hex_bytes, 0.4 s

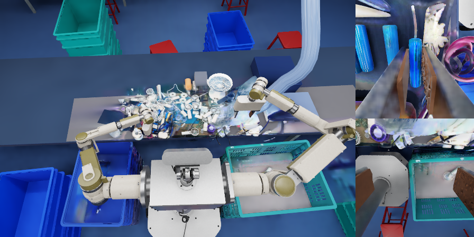R 376 1004 562, -1 100 -2, 100 1 3, 84. L -218 1305 599, 0 100 0, -16 0 -99, 12. Camera 1338, -1 88 47, 100 1 0

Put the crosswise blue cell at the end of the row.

8008008008008008000007FD7FA894800800800E27
